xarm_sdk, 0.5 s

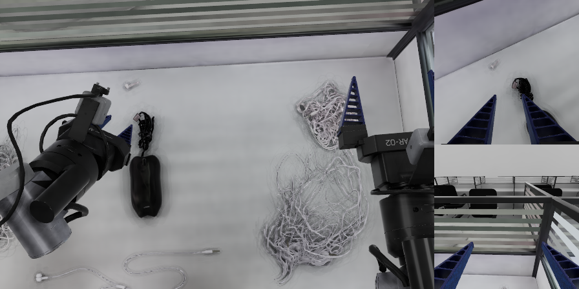R 400 -237 314, 100 3 -4, 3 -100 0, 103. L 419 178 76, 61 -34 -72, -47 -88 3, 41. Camera 191 15 1023, 19 -1 -98, -6 -100 0
right.set_servo_cartesian([400.1, -236.7, 314.5, -174.7, -87.6, -3.4])
right.set_gripper_position(850)
left.set_servo_cartesian([418.9, 178.1, 75.7, 177.7, -44.1, -26.2])
left.set_gripper_position(339)

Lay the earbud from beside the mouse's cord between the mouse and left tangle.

right.set_servo_cartesian([400.1, -236.8, 314.5, -174.0, -87.6, -4.1])
left.set_servo_cartesian([459.4, 199.3, 51.5, 179.5, -54.6, -38.5])
left.set_gripper_position(232)
